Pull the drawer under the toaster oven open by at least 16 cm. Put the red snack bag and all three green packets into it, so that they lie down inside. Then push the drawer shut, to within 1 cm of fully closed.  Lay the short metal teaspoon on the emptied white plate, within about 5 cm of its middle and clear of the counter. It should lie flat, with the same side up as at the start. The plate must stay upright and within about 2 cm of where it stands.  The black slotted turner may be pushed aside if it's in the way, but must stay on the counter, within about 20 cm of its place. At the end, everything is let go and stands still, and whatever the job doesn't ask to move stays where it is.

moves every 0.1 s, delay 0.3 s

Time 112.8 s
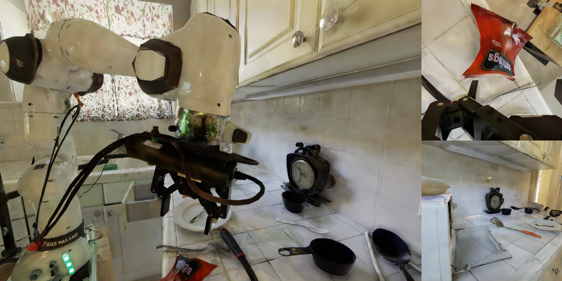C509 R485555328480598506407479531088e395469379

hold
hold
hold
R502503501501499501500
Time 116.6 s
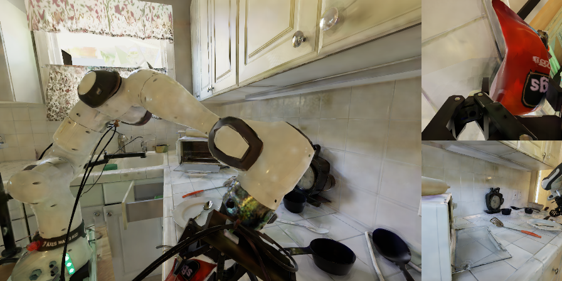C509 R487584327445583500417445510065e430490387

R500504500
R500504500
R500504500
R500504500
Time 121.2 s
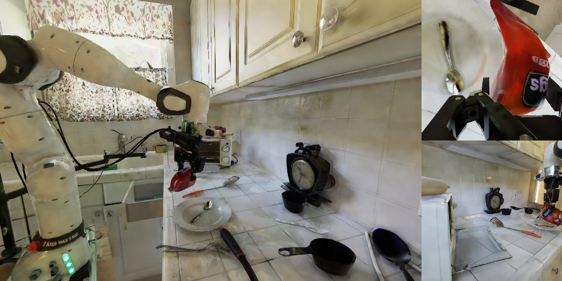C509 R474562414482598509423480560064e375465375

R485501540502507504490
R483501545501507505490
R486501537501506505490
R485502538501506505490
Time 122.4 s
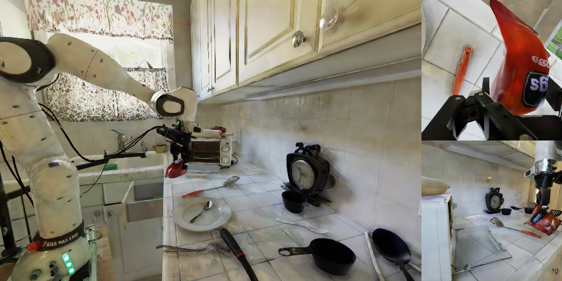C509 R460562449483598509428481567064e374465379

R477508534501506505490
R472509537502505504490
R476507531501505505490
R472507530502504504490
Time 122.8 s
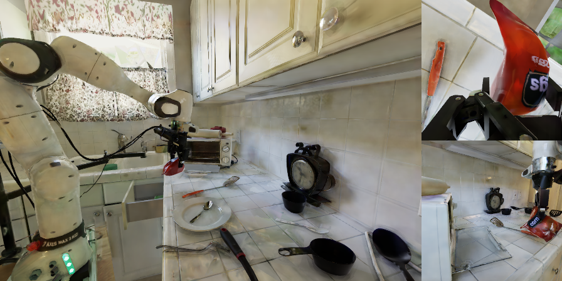C509 R454564459483598510429481568064e374465381

R469507529503505504490
R465508531503504503490
R469506524503504504490
R465505522503504504490
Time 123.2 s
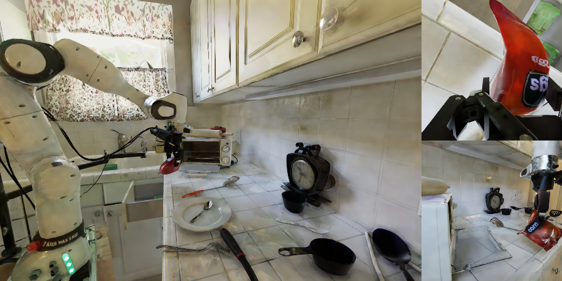C509 R446566468484598511429481568064e373465381

R462505521503504504490
R458506523504504503490
R464505518503504503490
R462506517503504504490
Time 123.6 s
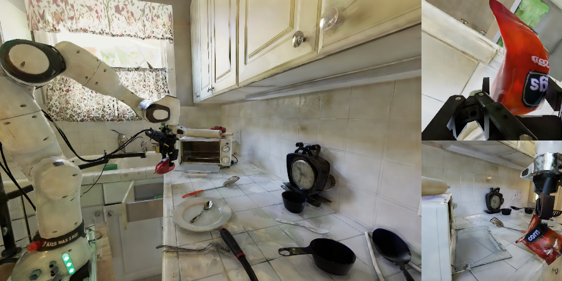C509 R437568476486598513429480567064e371465381

R460506517503505504490
R456507519503505504490
R463506515503504504490
R462510515503504504490
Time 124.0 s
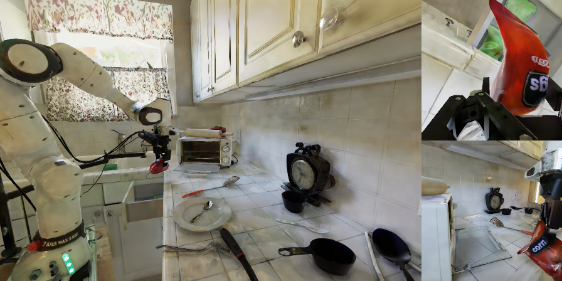C509 R428569481488598516429480567064e369465379

R462514516503504503490
R459518518503504503490
R465515514502504504490
R468521512503504506490
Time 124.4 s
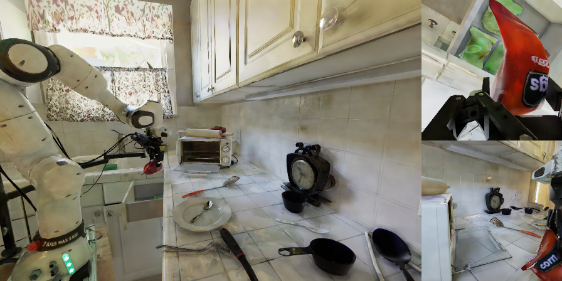C509 R416573487490598519428479566064e367465378

R472527512503504507490
R472535513503504508490
R477531511502503507490
R482538510501502508490
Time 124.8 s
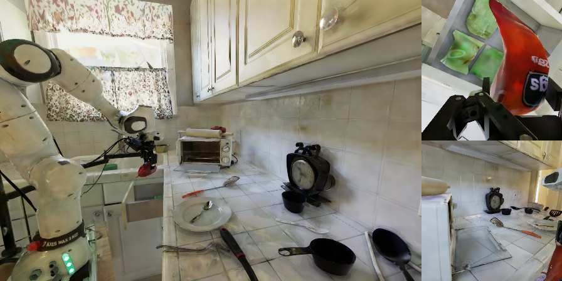C509 R407578491490597523429477566064e366465379

R487543509502502508490
R490549508502502509490
R493543507501501508490
R496545506501501508490
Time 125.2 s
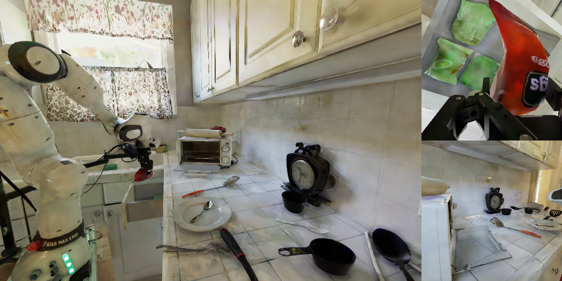C509 R402588493488596527430473566063e369465384

R498547506501501508490
R498552506502501508490
R499544505501501507490
R500545507501501507490
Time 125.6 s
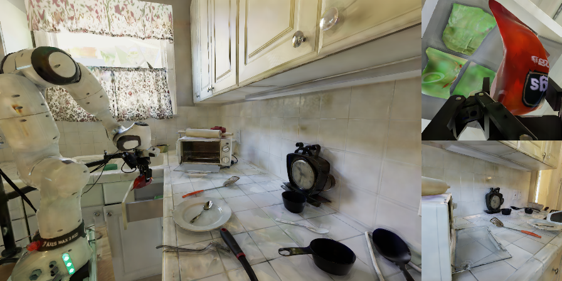C509 R400597494485594529431469565063e372465392

R501542510501501507490
R502536513501502506490
R503535514501502505490
R502532515501502505490
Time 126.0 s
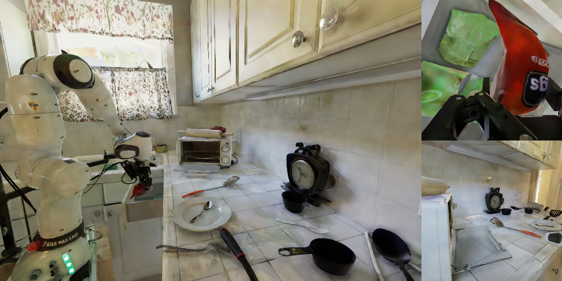C509 R398609493481593531432465564063e376466402

R501529515502502505490
R501526515502502505490
R501521514501502504490
R502518513501502503490
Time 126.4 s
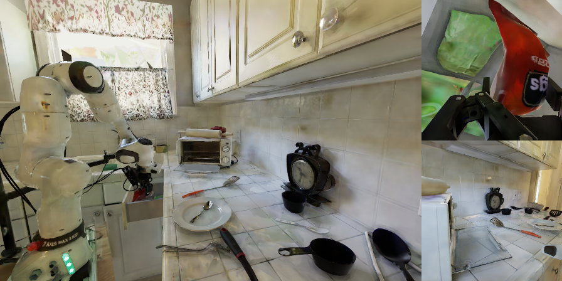C509 R398616494479592532433462564063e379469410

R502517512501502503490
R502516511501502503490
R503517510501502503490
R503518509501502503490
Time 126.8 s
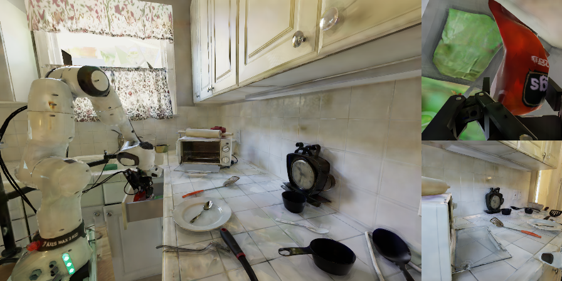C509 R398620495478592533433461564063e380470415

R504515509501502503490
R504513509500503503490
R504511508500503503525
R504511507500503503525
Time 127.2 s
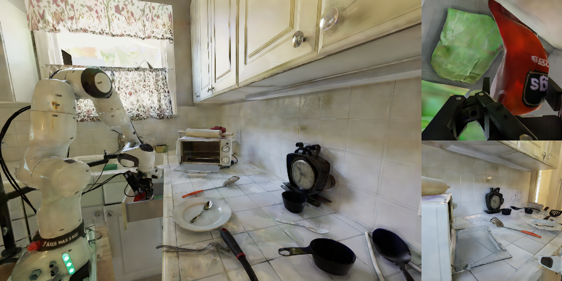C509 R398622496477592533433461563063e381471417

R504511507500503503525
R504510507500503503518
R504509506500502502508
R503506505
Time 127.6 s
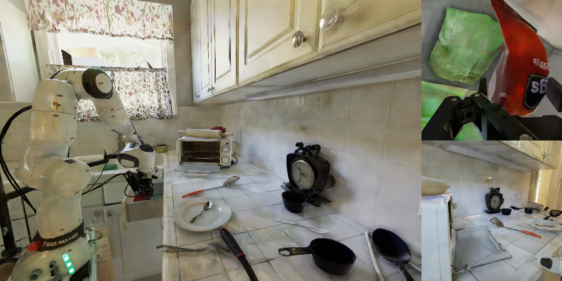C509 R398623496477592533433461563079e381472419

R501503503
hold
R499497500
R499496499
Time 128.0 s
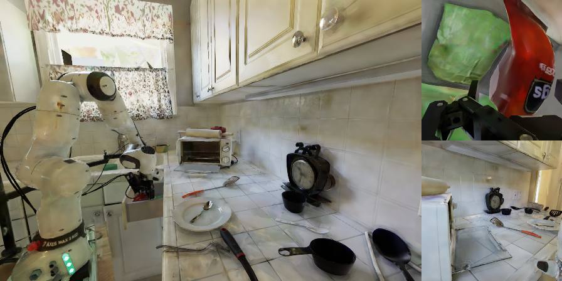C509 R399626498477592533435460565088e383473421

R498497499
R498497499
R498497499
R498497499
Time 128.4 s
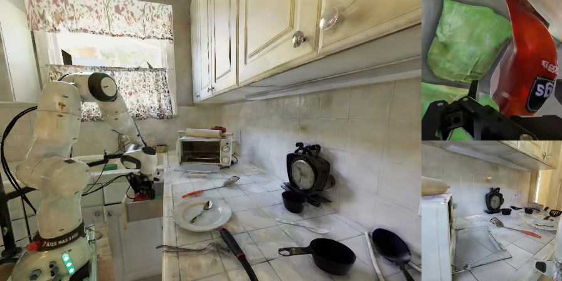C509 R399626498477591533435460565088e383474422

R498497499
R498497499
R499497499
R499498498
R499499497
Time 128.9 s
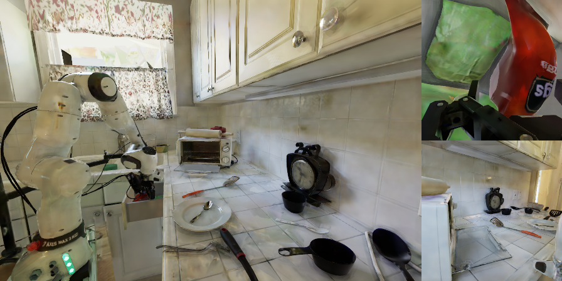C509 R399626498476591533435460565088e383474422

R499500497
R499500497
hold
hold
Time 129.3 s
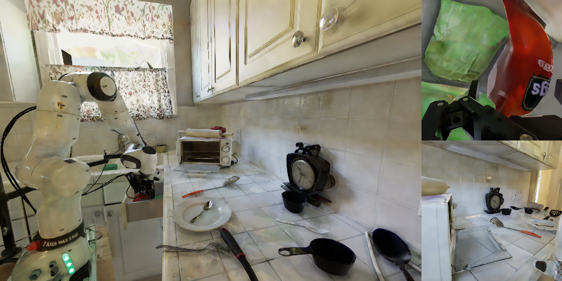C509 R399625498476591534435459564088e383473421

hold
hold
hold
R502494498
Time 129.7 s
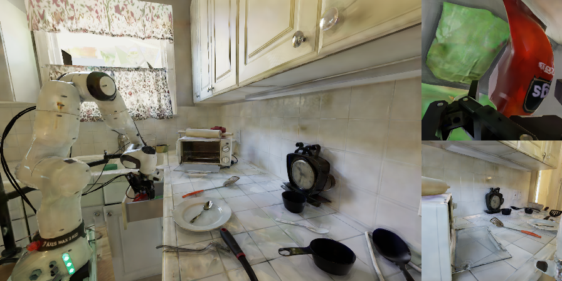C509 R399625497476591533435459564088e382473420

R503488496
R505471489
R507456483
R501454480495504499460
R496458480491509498460
R488468481487512497460
R484477483484514497460
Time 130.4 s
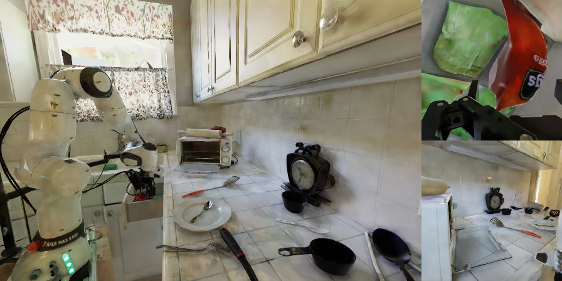C509 R401615494477592531436462566080e380469411

R481482485482516496460
R480484487481518495460
R480485488481519495460
R482484488480519494467
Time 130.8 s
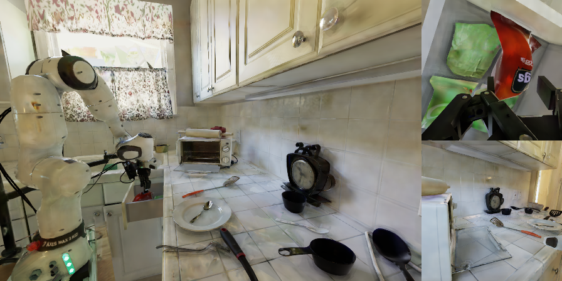C509 R397609490482596521443473577044e376466401

R484484489480519494477
R485484492480519494488
R483485492481518494500
R480487490482516494500
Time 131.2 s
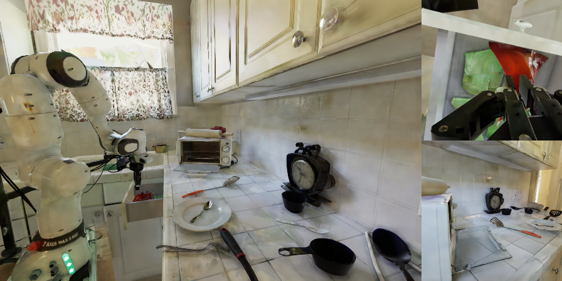C509 R389605484489599501459495591002e372465395

R475493485487511495500
R471498481493506496500
R468501476497503497500
R475501480
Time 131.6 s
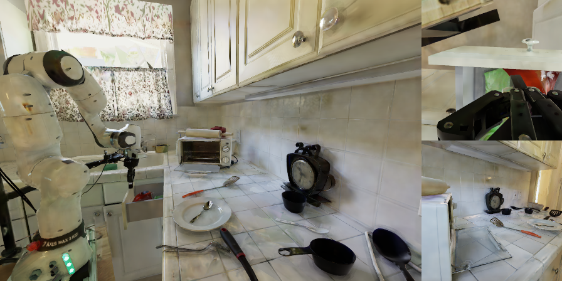C509 R382602479491599486473511596000e370465393

R479513484
R484525491
R487533496
R494534502
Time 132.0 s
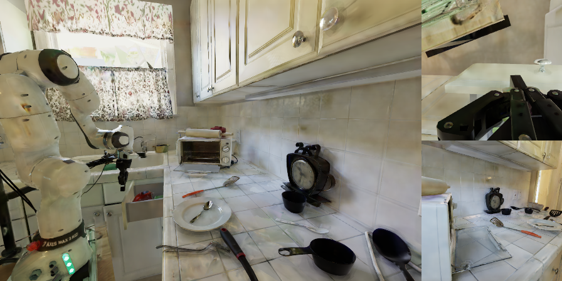C509 R376604473494598483474515595000e368465392

R500533508501501500500
R508525513501500498500
R516518516502500496500
R524515518504499491500
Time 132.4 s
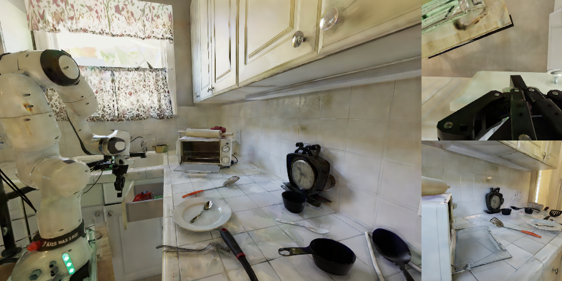C509 R374612469494598484475514596000e368465394

R528514520506499488500
R535517522509498483500
R540520522511498480500
R541521522512498480500
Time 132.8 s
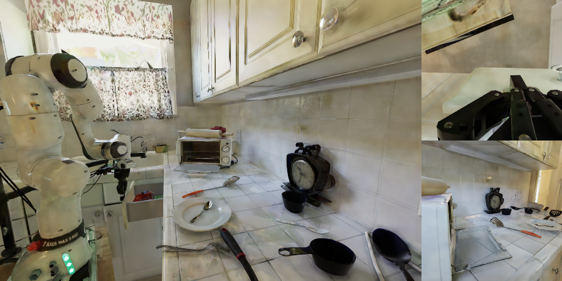C509 R381616471504599486475514596000e371466399

R538521521511498482500
R537521521509498486500
R537521523508498488500
R541522526506499490500
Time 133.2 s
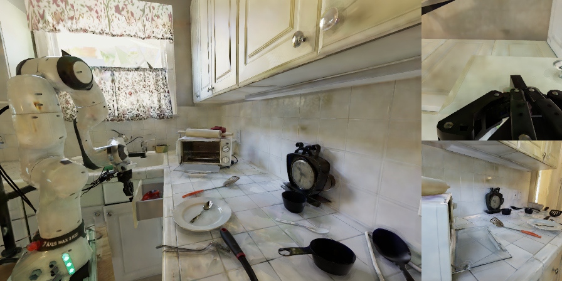C509 R392619474525597495475511596000e374466403

R544523528505499491500
R535519525503500495500
R537520525503500494500
R539521525503499493500
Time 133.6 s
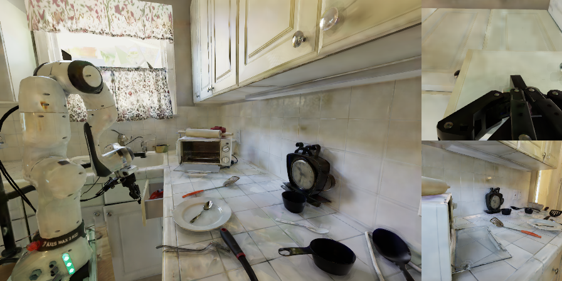C509 R405624477539592503475508597000e380469410

R531518521502499494500
R533520521502499494500
R533520521502499494500
R531520521502498495500
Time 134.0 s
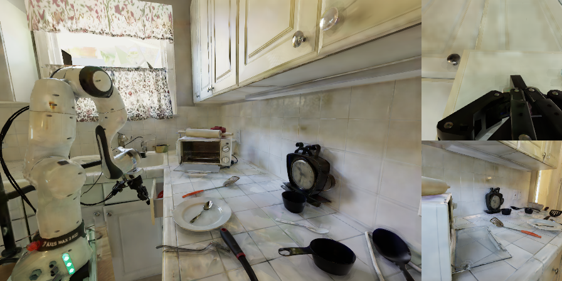C509 R414626479545589505476507597000e384471415

R529519520502498496500
R526518519501499497500
R521517517501499497500
R517515515
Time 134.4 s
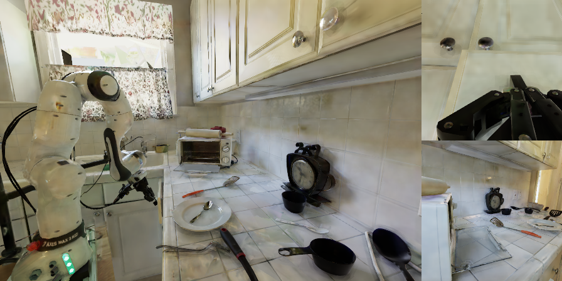C509 R423629482551586506476507597000e388474420

R514513514
R510512513
R510511512
R510511512
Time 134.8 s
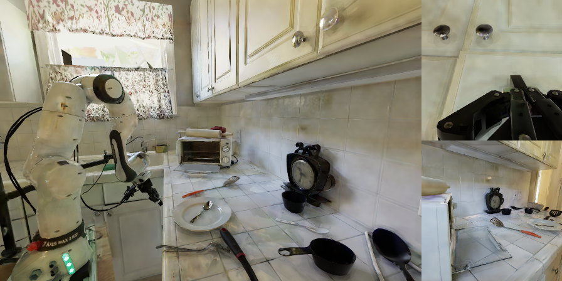C509 R428630484554584506476508597000e390476423

R510511512
R510511512
R510511512500498502500
R508511512500498502500
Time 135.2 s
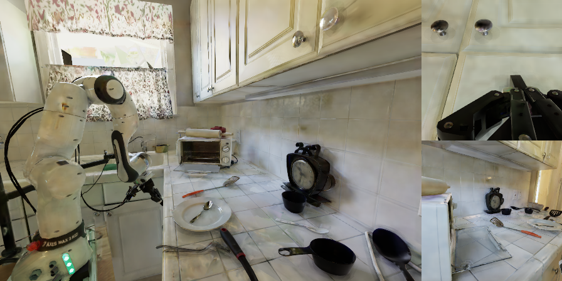C509 R430630484555584506477508597000e391476423

R505511511500497502500
R503511511500497503500
R503510511500497502500
R503510510500497502500
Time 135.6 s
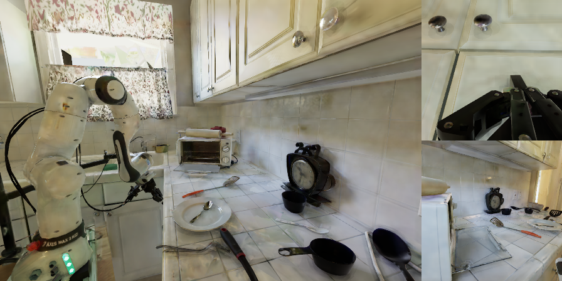C509 R431630485555583506478508597000e392477424

R503510510500497502500
R503509510500498502500
R504508510500498502500
R504507509
R500504508
